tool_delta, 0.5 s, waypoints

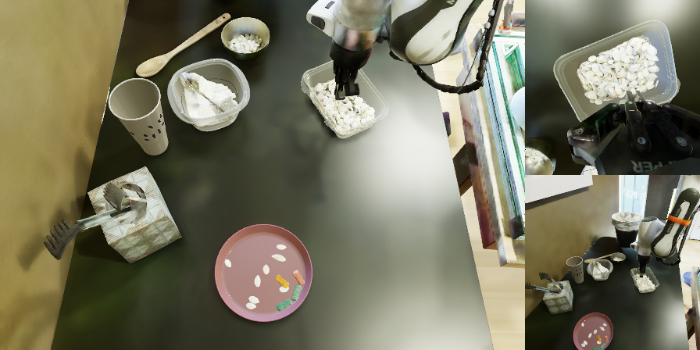R 164 722 557, 1 100 0, 10 0 -99, 10. Camera 817, 0 89 45, 100 0 0

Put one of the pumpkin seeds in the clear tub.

R517492528499499502490
